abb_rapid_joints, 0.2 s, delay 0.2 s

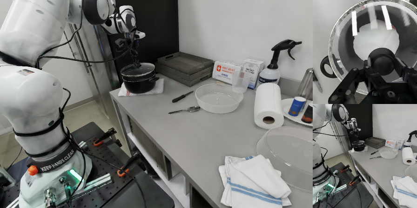R joints 25 48 12 -70 -11 117 58, 635 409 198, -1 0 -100, 34 94 0, 46. Camera 35 -474 540, 53 65 -55, 72 -69 -12
MoveAbsJ [24.9,48.2,11.6,-69.6,-10.8,116.6,57.6], vmax, fine, tool0;
g_MoveTo 45.7;

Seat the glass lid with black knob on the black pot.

MoveAbsJ [26.1,49.5,10.7,-67.2,-10.7,115.9,58.3], vmax, fine, tool0;
g_MoveTo 5.2;
